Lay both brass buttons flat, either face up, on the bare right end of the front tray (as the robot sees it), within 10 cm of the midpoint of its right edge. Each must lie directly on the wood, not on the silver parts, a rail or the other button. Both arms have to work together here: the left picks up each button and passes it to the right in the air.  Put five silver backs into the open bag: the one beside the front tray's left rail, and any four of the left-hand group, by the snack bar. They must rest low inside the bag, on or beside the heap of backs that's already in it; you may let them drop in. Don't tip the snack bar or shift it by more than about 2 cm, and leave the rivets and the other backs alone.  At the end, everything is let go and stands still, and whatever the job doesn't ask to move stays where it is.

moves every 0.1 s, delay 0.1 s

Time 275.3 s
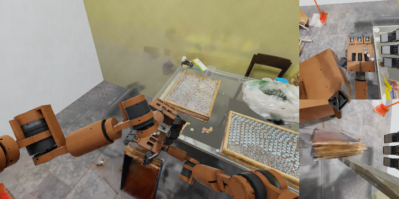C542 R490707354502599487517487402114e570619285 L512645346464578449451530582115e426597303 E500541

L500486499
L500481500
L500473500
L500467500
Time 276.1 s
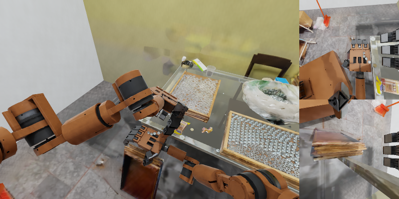C542 R490707354502599487517487402114e570620285 L511627346463577448450530581115e428589306 E500541

hold
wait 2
R500500499e500501498
R499501495e501506493
R498503490500499501500e502511485
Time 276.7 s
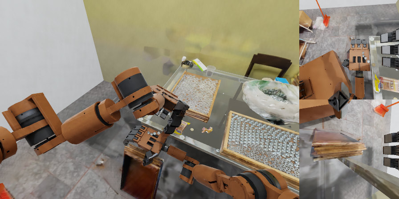C542 R489706354501599487517487402114e570620283 L511625346464578448450530581115e429588306 E500541

R498505482500498501500e501514480
R498504478500497501500e503519471
R498505472500497501500e504519467
R500504470500497500500e504519463
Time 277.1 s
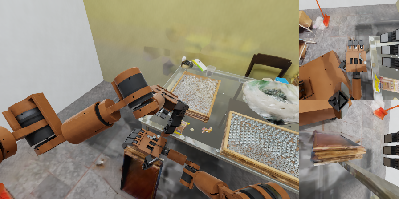C542 R488707347500599487520487403114e571627274 L511625346464578448450530581115e429588306 E500541

R501502467e503517459
R503501465500498500500e503516456
R504500464500497499500e504512459
R504497466e503510459
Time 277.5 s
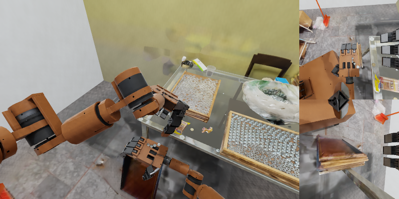C542 R489707334500599487523487404114e573634257 L511625346464578448450530581115e429588306 E500541

R504496468500498499500e503507462
R504495473e503504469
R503496480500499499500e502502476
R501497488e501501486
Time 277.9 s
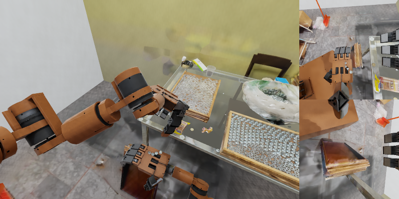C542 R491706322502599487525487404114e574637243 L511625346464578448450530581115e429588306 E500541

R500499494e500500494
hold
hold
hold
